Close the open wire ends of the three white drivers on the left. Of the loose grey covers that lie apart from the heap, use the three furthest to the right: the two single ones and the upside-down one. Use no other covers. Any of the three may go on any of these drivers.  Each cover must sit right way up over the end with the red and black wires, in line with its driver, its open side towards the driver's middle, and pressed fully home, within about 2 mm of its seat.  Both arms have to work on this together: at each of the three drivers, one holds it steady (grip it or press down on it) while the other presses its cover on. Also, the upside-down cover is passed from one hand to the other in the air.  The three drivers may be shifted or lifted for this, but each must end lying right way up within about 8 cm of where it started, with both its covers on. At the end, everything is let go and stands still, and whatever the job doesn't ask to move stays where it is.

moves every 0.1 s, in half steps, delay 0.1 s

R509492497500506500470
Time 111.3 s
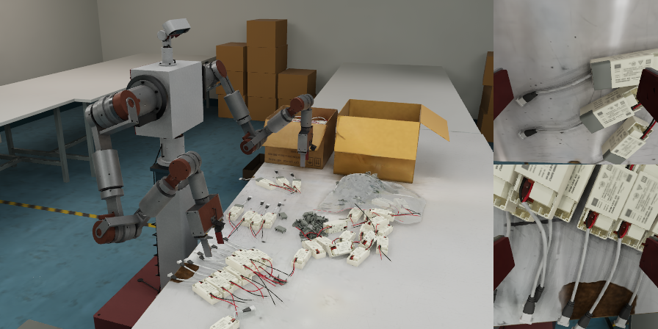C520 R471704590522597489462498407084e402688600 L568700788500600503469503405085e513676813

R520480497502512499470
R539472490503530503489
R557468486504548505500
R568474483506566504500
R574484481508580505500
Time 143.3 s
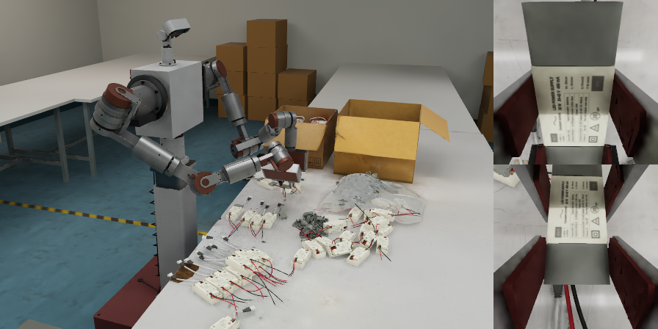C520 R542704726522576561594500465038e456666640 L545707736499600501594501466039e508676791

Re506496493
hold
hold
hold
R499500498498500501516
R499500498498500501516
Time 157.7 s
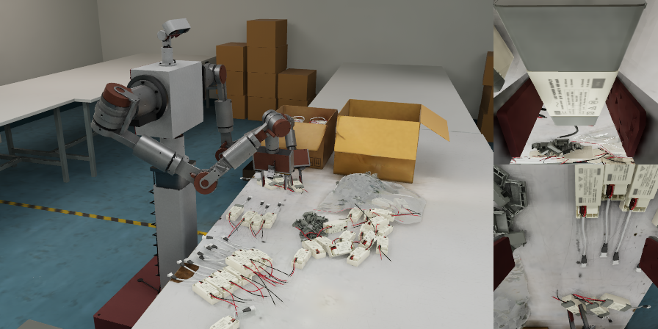C520 R526687684508597523406500534084e462660635 L558722772511586451597500523044e478692820

L500492500
L500482500
L507468495500500500536
L512456491500500500536e529492468
L526452484500500500517e542486459
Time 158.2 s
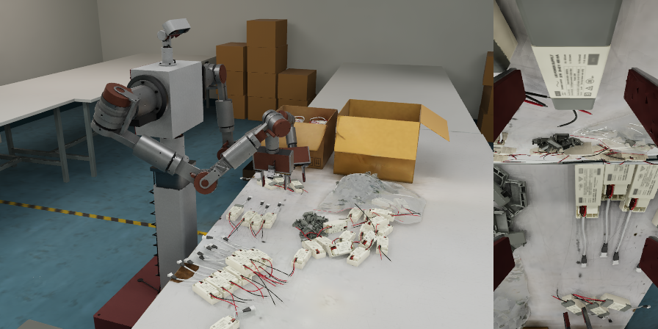C520 R526687684508597523406500534084e462660635 L559717771511587451597501523075e481691819

L540454477
L547462478
L551472481
L540482487
L525488493e520488480
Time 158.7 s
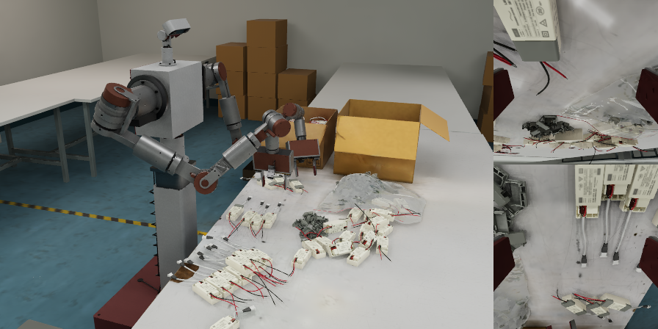C520 R526687684508597523406500534084e462660635 L570707766511586451597500522084e494687812

L511494496e508494482
L503498497
hold
hold
hold
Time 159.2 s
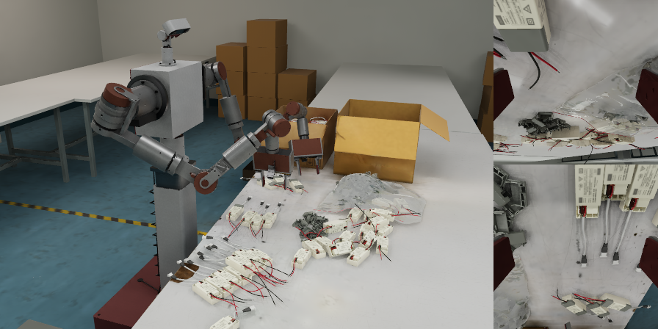C520 R526687684508597523406500534084e462660635 L572706766511586451597500523084e496685810

hold
hold
hold
hold
hold
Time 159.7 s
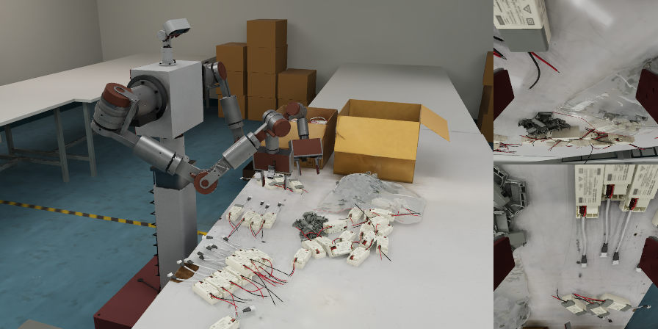C520 R526687684508597523406500534084e462660635 L572706766511586451597500523084e496685810

hold
hold
hold
hold
hold
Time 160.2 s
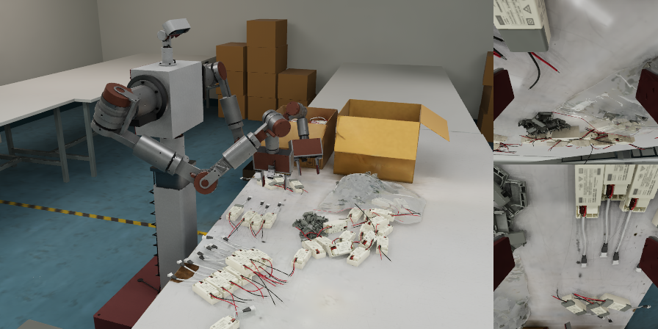C520 R526687684508597523406500534084e462660635 L572706766511586451597500523084e496685810

done
